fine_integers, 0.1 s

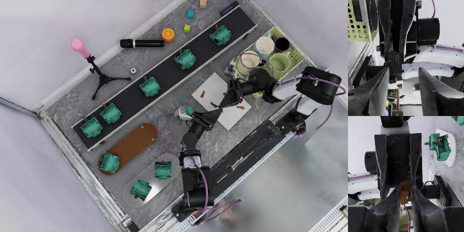R 246 -33 165, 39 92 -3, -4 -1 -100, 13. L 231 -1 175, 35 -94 -1, 0 0 100, 34. Camera 138 300 1402, 15 -12 -98, -62 -78 0
24608,-3318,16465,-15661,3465,-2866,1292,23054,-71,17497,15577,2824,2803,3375

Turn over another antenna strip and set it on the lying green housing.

24608,-3318,16466,-15661,3465,-2867,1114,23004,-301,17052,15689,2943,2722,2228
